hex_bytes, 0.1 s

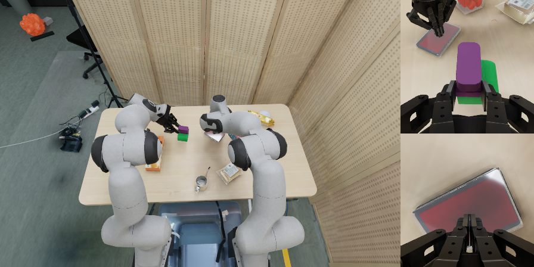R 109 1152 740, 0 100 -1, 47 -1 -88, 1. L -126 1036 685, 69 72 -10, -13 -1 -99, 30. Camera 1186, 1 85 53, 100 -1 0

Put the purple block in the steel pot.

7E081C7497F27D6826D1484284D7F28447D678AFFF
